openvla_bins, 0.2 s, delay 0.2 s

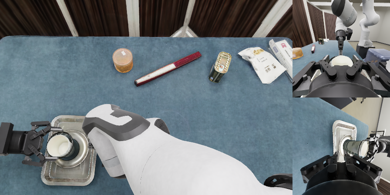R -180 173 763, -67 27 69, -74 -26 -62, 18. L -292 156 723, 99 7 12, -2 93 -38, 85. Camera 848, 1 -37 -93

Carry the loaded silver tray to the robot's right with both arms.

128 128 128 128 129 128 80 120 127 125 126 127 128 254
